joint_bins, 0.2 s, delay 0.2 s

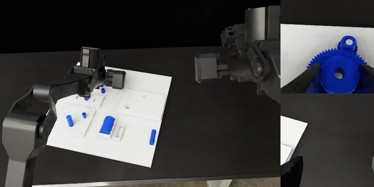R joints -1 70 74 -44 0 -2, 356 -255 284, 77 -1 -64, 0 -100 2, 58. L joints -17 137 98 3 -1 -1, 609 72 39, 78 -21 -59, -26 -97 0, 31. Camera -120 -10 716, 68 -5 -73, -8 -100 -1

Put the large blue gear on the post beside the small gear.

128 128 128 128 128 128 175 128 129 127 130 128 128 79
